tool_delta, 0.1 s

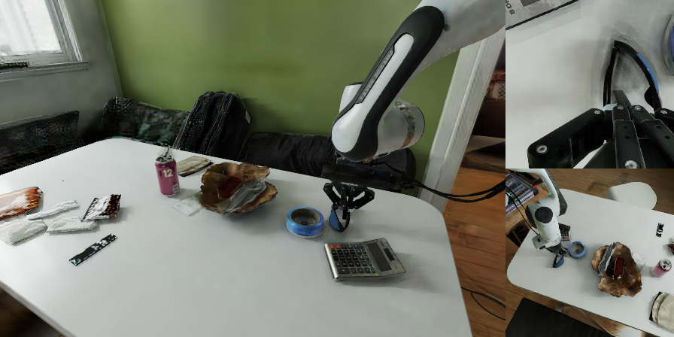R 243 427 584, 2 100 0, -91 2 41, 0. Camera 453, -1 44 90, 100 2 0

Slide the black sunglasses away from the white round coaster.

R493509507499500498500
